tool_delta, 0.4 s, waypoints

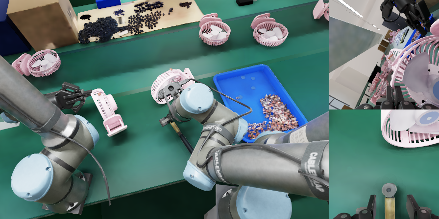R -14 696 397, -23 90 36, 85 0 52, 45. L -336 624 479, 97 -2 24, 14 87 -47, 6. Camera 776, -5 85 53, 100 6 0

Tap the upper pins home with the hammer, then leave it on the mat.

R500500514497499499499 L500500500500500500494
